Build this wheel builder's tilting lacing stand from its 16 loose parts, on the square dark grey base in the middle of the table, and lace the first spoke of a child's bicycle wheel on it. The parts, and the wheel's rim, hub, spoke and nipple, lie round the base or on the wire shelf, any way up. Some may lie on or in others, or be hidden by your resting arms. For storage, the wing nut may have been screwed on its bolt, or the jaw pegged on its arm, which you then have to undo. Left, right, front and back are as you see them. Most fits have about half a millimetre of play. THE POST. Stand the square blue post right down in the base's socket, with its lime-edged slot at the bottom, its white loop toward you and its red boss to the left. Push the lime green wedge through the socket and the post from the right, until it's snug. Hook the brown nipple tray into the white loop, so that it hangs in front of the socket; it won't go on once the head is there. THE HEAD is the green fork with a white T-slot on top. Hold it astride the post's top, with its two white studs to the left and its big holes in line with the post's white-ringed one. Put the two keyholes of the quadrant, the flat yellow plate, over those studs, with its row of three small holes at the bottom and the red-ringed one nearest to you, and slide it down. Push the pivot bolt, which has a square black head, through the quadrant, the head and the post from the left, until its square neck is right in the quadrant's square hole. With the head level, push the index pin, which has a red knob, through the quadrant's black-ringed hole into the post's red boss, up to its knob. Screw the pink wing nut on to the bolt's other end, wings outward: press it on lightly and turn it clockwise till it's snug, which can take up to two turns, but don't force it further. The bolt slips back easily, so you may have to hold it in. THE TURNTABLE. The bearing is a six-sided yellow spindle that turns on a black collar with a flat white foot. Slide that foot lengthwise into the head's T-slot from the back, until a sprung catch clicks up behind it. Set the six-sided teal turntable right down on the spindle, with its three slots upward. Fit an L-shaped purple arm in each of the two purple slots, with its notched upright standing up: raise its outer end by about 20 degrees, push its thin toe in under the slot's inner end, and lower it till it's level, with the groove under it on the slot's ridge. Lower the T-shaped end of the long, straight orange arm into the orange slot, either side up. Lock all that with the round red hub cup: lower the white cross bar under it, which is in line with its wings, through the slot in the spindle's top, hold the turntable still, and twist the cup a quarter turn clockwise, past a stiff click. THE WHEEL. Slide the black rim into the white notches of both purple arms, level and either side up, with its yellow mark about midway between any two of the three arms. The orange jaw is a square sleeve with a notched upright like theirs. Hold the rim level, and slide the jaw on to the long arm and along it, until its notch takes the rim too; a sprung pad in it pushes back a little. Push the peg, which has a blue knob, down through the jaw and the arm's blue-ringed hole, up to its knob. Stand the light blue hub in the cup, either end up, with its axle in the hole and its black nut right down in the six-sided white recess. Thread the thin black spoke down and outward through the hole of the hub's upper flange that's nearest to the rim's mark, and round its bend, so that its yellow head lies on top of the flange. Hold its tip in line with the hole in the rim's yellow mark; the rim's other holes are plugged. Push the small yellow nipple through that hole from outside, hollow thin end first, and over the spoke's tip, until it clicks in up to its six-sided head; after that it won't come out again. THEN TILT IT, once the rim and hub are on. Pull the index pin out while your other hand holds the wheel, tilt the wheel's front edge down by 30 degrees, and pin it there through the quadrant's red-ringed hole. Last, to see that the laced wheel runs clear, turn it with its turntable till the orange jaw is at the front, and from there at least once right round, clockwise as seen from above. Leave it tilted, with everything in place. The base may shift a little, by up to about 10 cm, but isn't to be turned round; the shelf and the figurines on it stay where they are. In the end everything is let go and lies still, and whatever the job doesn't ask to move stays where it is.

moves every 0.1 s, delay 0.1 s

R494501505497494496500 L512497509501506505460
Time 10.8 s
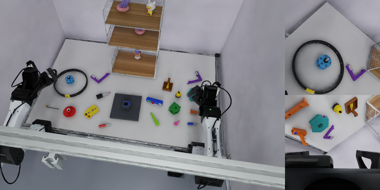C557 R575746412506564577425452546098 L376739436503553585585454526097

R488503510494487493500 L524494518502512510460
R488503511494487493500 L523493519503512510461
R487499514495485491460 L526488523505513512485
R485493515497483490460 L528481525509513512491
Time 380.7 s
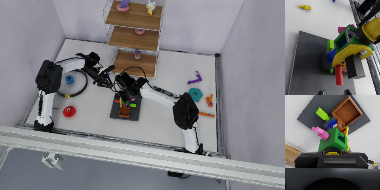C557 R476763421471587541422504438033 L457769438579542456481449416021

R501493515506504501490
R501493514506504501490
R499499503501500501490
R496504491496497500490
R499505491496499499518
R501505492496500499518
R511496485495504499517
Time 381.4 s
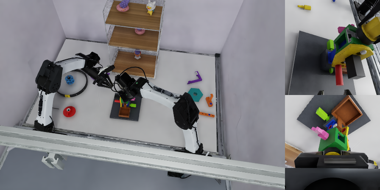C557 R477763423473585545420506440049 L457769438579542456481449416021

R517489469490506499500
R520486461488507499500
R529486456486512499500
R535493453484517499500
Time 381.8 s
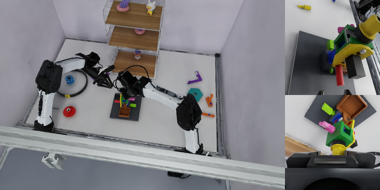C557 R480756423474583549415504448050 L457769438579542456481449416021

R540505450482520497500
R540515446479520497500
R539520445478520497500
R539521446479520497500
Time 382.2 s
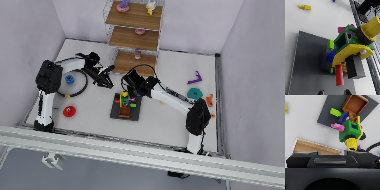C557 R491749419482583553405498470050 L457769438579542456481449416021

R537520450480520497540
R535520455481520498540
R531523467481519498533
R529528477480519498510
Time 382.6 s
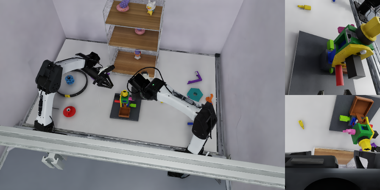C557 R502748414491584553400493494090 L457769438579542456481449416021

R528532489480520498506 L501501501
R528535496479521498500 L501502502501500501500
R524537498479519498500 L514497507508501500540
R519537497479517499500 L527492511514502499540
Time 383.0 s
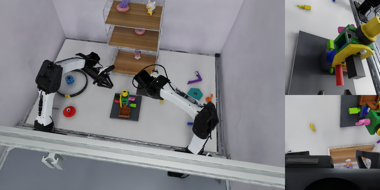C557 R513751420502586551403489522097 L457769438579543456481449416035

R512531493481512500500 L534488513517503499540
R511526492482511501500 L543481513520504497537
R510525492482511502500 L545479511520503496531
R510527492481511502500 L543480511519502496514
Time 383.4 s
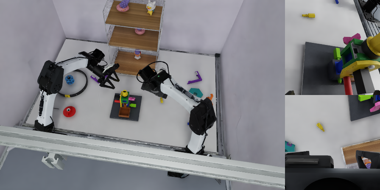C557 R519754426509587548408488538097 L465766441578547459478461411089

R511529491481512502500 L543477510519501495500
R510530489481511502500 L544474510519501494500
R510529489481511503500 L545471509519501492500
R503526484481507503500 L535477507515500494500
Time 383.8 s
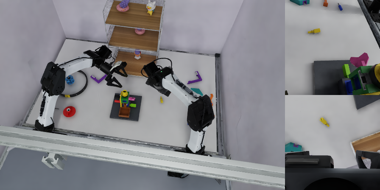C557 R526757432515588545416487553097 L477760442579550465473476407096

R504526485481507503500 L534475505514500493500
R504527484481508504500 L535473504514499493500
R508529486481510504500 L541466503516499491500
R504527483481507504500 L535470502513500492500
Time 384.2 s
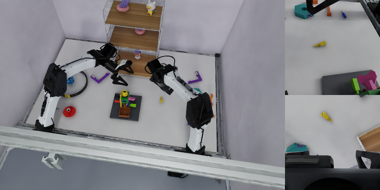C557 R532759436519589542424486563097 L485754442581550469471489405096

R503527483481507505500 L535468499513500491500
R503527483481508505500 L535467499513499490500
R507529485481510506500 L538463498514498489500
R502528482481507506500 L532466500512498490500
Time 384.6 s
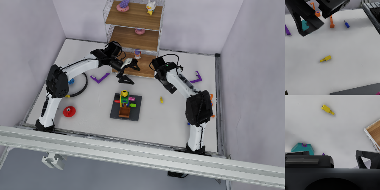C557 R539761440523589539433485573097 L494747441583548472469500405096

R502529481481508506500 L533462496512499489500
R501528481481508507500 L532461495512498488500
R505529484481511508500 L535457493513498487500
R501528481481507507500 L529463494511498489500
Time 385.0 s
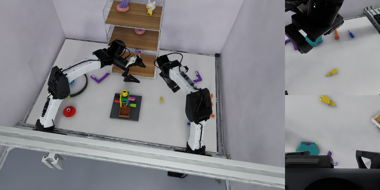C557 R545764443526590535443485581097 L502740439587544476468510406096

R501529480481508508500 L531459492511499487500
R501529479481509509500 L531458491512498486500
R504530481481511509500 L534456490513498485500
R512533483481515510500 L539469498517496484500
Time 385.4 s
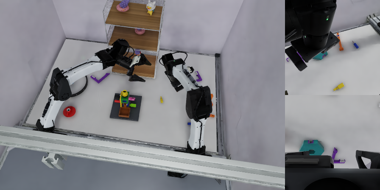C557 R553766446530590531455485588097 L509732435590538478469521407096

R516536483481517511500 L544483506522494484500
R506532480482512511500 L534492512518493487500
R502531479482512511500 L528504522519491489500
R498529479483511511500 L523506527521490489500
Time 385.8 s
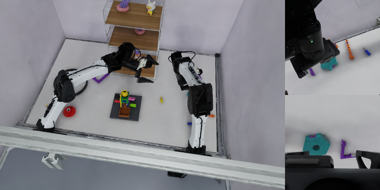C557 R565771449533591524473485595097 L519732435593534484472534410096

R500530480483512512500 L522507529524490488500
R506533479483513512500 L521518529523490490500
R507534479484514513500 L519527530522490493500
R504534480485513513500 L517528529521490494500
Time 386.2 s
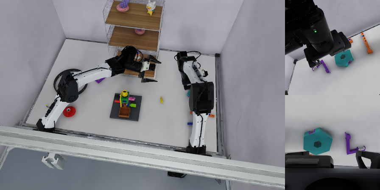C557 R573774451535592519488484598097 L523739442595531496480549415096

R503539480485512513500 L514528526520491494500
R503545480485511514500 L512526523519491495500
R501547480485509514500 L510522520517492495500
R491540479485505514500 L509517517515493495500
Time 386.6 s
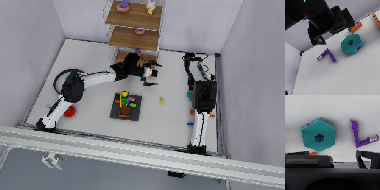C557 R584780451537592512504485599097 L526754448594533505484559421096

R480533477485501513500 L507513514513494495500
R470527476485497513500 L506508511511495495500
R468525476484496514500 L506502509510496495500
R468525475484496514500 L506500507509496495500
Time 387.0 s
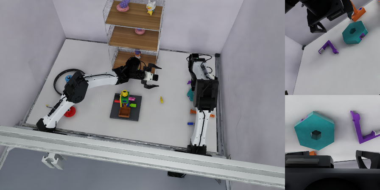C557 R588782451537592510510485598097 L526762451594534511486564425096

R468525475484496514500 L505499506508496495500
R468525475484496513500 L505500505508496496500
R471524475485497512500 L505500506507497496500
R475518477486497511500 L505500505507497496500
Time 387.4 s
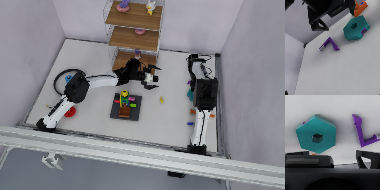C557 R586785451534594508509488599097 L526765452593533514487567427096

R481510479489499509500 L504500505506497496500
R489504483492500507500 L504498504506497496500
R494501487495500505500 L505495504506497496500
R497499492497500503500 L505493503506497495500
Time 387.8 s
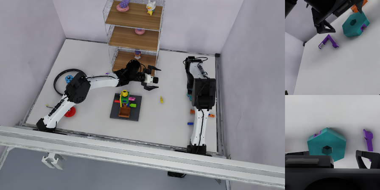C557 R581789447527596501507497600097 L526768453593534515487568428096

R500499496 L505492503505498495500
R502498498 L505491503505498495500
R503498500 L505491502505498495500
R503498501 L505491501505498495500
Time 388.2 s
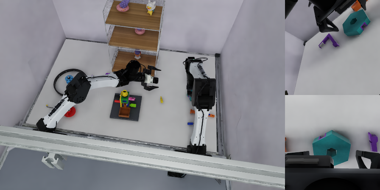C557 R580789445525597498507500600097 L526769453593534515487568428096

R503498501 L504491502504498496500
R503497502 L503493500503499497500
R503497502 L503495499
R502497503 L502497498
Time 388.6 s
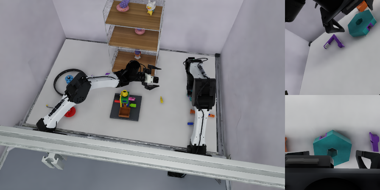C557 R580790444525597497508501600097 L527767454594530518491571430096

R501497503
R501497503
R501497503
R501497503
R501497503
R501497503
R501497502
R501497502
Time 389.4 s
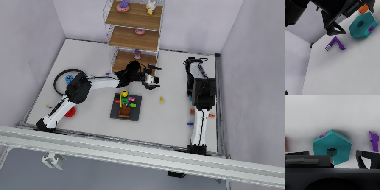C557 R580790445525597498508501600097 L527766454594529518491572431096

R501497502
R501498501
hold
hold
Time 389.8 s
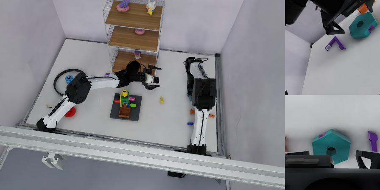C557 R580789445525597499508499600097 L527766454594529518491572431096

hold
R501506501
R503511501501501499500
R504515501
R504517499
R504516498
R503516497
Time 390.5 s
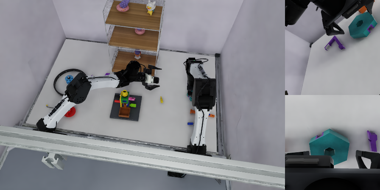C557 R581791446526597501508497600097 L527766454594529518491572431096

R503518495
R502518493
R502518494497501500500
R502515495497501500500
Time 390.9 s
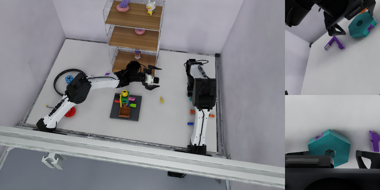C557 R582793445526596501508497600097 L527767454594530518491572431096

R502512496
R501512495497501500500
R501512495497500500500
R501512495497500500500
R501512495497500500500
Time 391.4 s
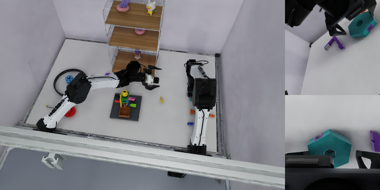C557 R582794445526596501509497600097 L527767454594530518491572431096

R500510495497500501500
R500509496497500501500
R500508497
R499507498
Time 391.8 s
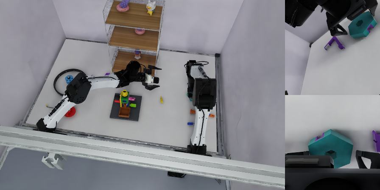C557 R583795445526596500509497600097 L527767454594530518491572431096

R498505498
R498502499
hold
hold
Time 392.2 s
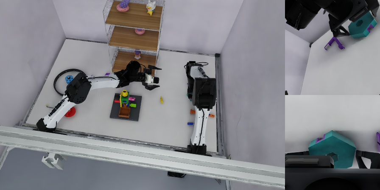C557 R583797444526596498509499600097 L527767454594530518491572431096

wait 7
R499499497499500500460 L501498500
R499499494497500500460 L501496499501501499500
R494484494497499502460 L503489497503503496500
R490470494498498503460 L504482496506506493500
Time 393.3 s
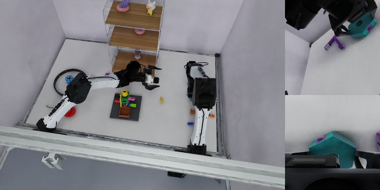C557 R582797444526597498509500600086 L527767454594530518491572431097

R488462495498497504460 L505479494507507492500
R481453502503495506490 L505475493508508490500
R475447507508493507490 L505474491508508490500
R468442510511491509490 L504473491508509489500
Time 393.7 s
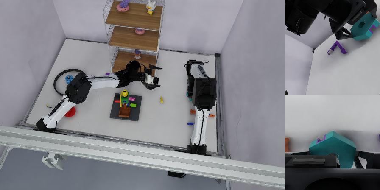C557 R580793442521597494507505600086 L528764453596525516491575434097

R474450509510493507490 L503477493507507491500
R473452509510492507490 L502473492508508490500
R471455506509491508490 L501471492509508489500
R467452504510490509490 L501468491510509488500
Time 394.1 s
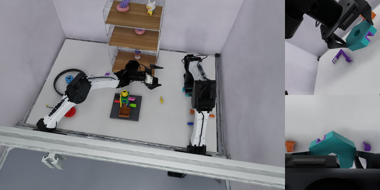C557 R572782443514599501499499600086 L529760451598518511492579439097

R474456505510492508490 L500472493509508490500
R471453504511492508490 L499469493510508489500
R470452502511491509490 L497467492511508488500
R466449500511490510490 L496463492513509487500
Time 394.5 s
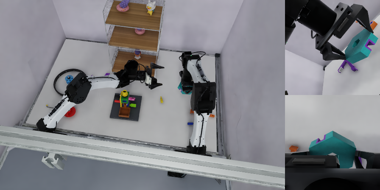C557 R564774443506600506492494599086 L530755448599510505494583445097

R474456501510492508490 L495468494511507489500
R471453499511491508490 L494467494511507489500
R470453497512490509490 L492466494512508488500
R465449495512489510490 L491463493513508487500
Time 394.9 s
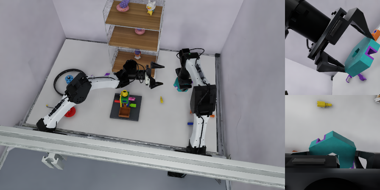C557 R556766442498599511484489598086 L530750445600503499497588452097

R473455498511491509490 L492468495511507489500
R471453496512490510490 L491468494512506489500
R470454493512490510490 L490467492513507489500
R466451490512488511490 L489465491514507487500
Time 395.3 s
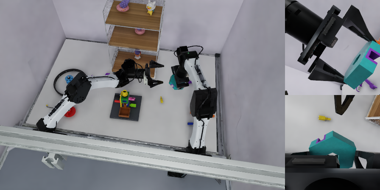C557 R548758440490598516477482596086 L529745443600495492501592460097

R473457493512491509490 L489469493512506489500
R470455491512489511490 L488468493512506489500
R469456489513488512490 L487469492513506489500
R467454486513487512490 L486467491514507488500
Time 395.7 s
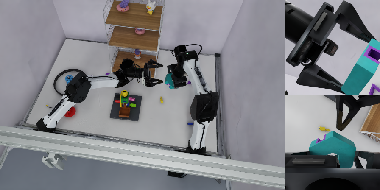C557 R541749436480596519469475592086 L528740440598488484507595470097

R464451482514486513490 L484467489516507487500
R462451478514484514490 L483466488517507487500
R465455479513485514490 L483468488517507487500
R467457476512485514490 L482468487517507487500
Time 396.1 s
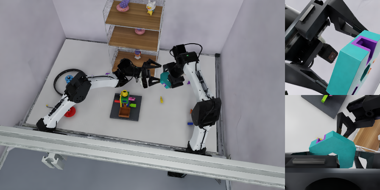C557 R533740431469592524462465585086 L526735437595482476513597479097

R467460474511484514490 L480468487517507487500
R468464473510485513490 L481470488517506488500
R469464470510484514490 L480471487517506488500
R470463468511484514490 L479472487518506488500
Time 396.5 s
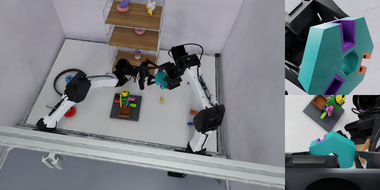C557 R525731423457587525455455577086 L523731433591477467521597491097

R472464470511484514490 L480472487517505488500
R473462468511484514490 L478472487518505487500
R473462467512484515490 L477472486519505487500
R476467470510485513490 L479474488517505488500
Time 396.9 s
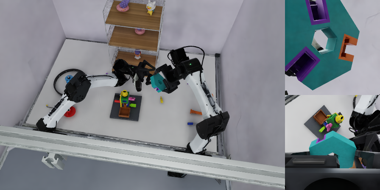C557 R518723412445580524450445567086 L519728428586474457531595505097

R483475480509490510490 L477474486519505487500
R489481493507494507490 L475474485521505486500
R492487500506497505490 L474475484523506485500
R493489502505498505490 L473477484523505485500
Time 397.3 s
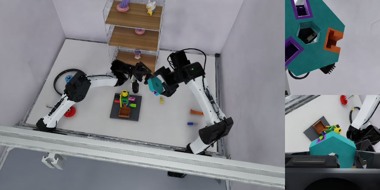C557 R515719407440577522448441562086 L515726424581473448540590516097

R493489502505498505490 L479479489518504489500
R493489502505498505490 L481480490517503489500
R493489502505498505490 L483481490516502490500
R493489503505498505490 L484481492515502490500
